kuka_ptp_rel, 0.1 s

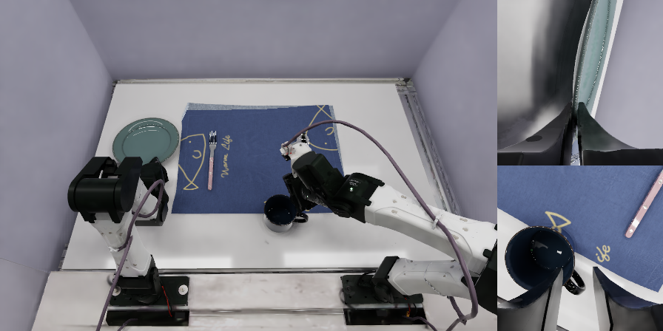R joints 49 72 50 -30 12 14, 222 -88 126, 54 32 -78, 52 -86 1, 35. L joints -1 109 19 67 -29 -101, 386 347 29, 79 47 -39, 35 17 92, 5. Camera -110 45 858, 50 0 -87, -1 -100 0

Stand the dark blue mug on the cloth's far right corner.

R: PTP_REL {A1 0.08, A2 -0.02, A3 0.01, A4 -0.07, A5 0.05, A6 0.06}
R: GRIP(35.7)
L: PTP_REL {A1 0.04, A2 -0.74, A3 -0.26, A4 0.21, A5 0.16, A6 0.40}
L: GRIP(0.0)
